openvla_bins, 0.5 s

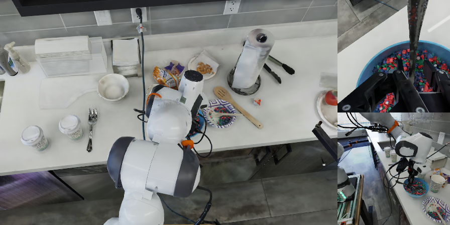R 53 73 1312, -9 60 80, -88 -42 21, 34. Camera 1268, 1 -46 -89

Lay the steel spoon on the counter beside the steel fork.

128 128 128 127 128 128 100
